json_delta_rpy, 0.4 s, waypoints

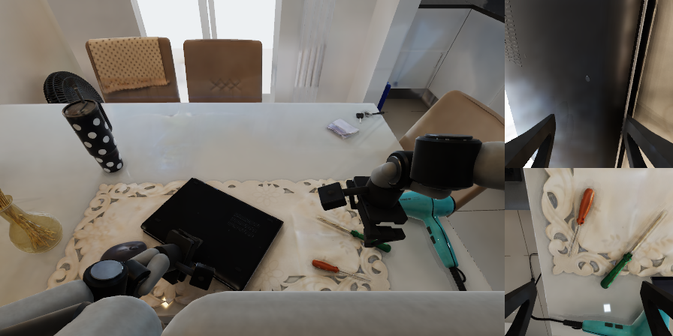R 341 -172 199, -2 2 -100, 100 1 -2, 89. L 356 206 43, 52 -34 -78, -69 37 -62, 56. Base. Camera 64 58 652, 70 0 -72, 0 -100 0

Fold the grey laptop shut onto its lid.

{"left": {"position": {"x": 3.1, "y": 15.1, "z": 1.6}, "rotation": {"roll": -0.2, "pitch": -4.6, "yaw": 0.5}, "grip": 0.61}}
